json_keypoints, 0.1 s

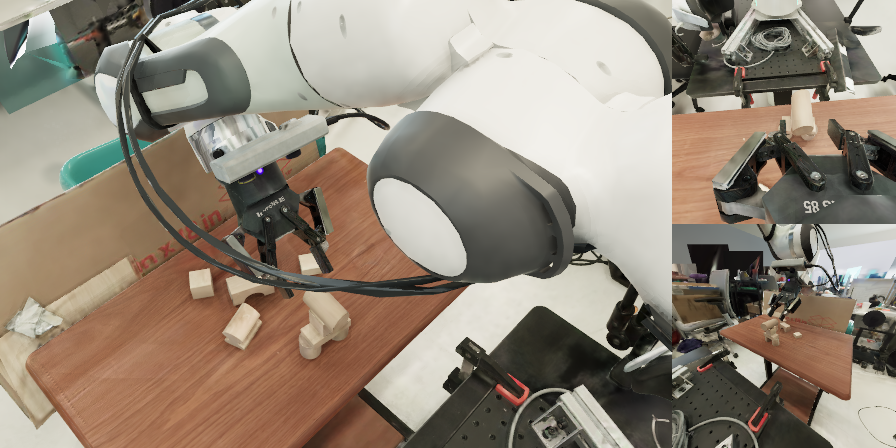R 524 25 109, -74 5 -67, 5 100 1, 58. Camera 161 310 736, 49 -45 -75, -68 -73 0
{"arm": {"points": [613.3, 18.7, 189.0, 521.9, -14.1, 108.5, 526.0, 63.4, 109.6]}}

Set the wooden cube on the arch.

{"arm": {"points": [628.1, 46.9, 220.4, 552.8, -0.4, 130.9, 544.0, 76.7, 131.3]}}
